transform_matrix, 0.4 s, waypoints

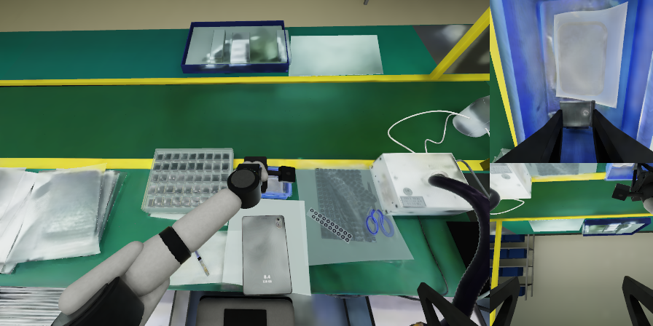R 279 -262 380, 79 -3 -61, 5 100 1, 89. L 563 -48 41, 20 -13 -97, -98 5 -20, 25. Camera 298 -26 652, 47 3 -88, 1 -100 -3
right matrix: -0.609 0.046 0.791 0.279 0.039 0.999 -0.028 -0.262 -0.792 0.014 -0.611 0.380; gripper: 0.089
left matrix: -0.073 -0.978 0.195 0.563 -0.990 0.047 -0.133 -0.048 0.121 -0.203 -0.972 0.041; gripper: 0.025

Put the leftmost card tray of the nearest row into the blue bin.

left matrix: -0.075 -0.976 0.203 0.564 -0.990 0.049 -0.134 -0.052 0.121 -0.211 -0.970 0.032; gripper: 0.037
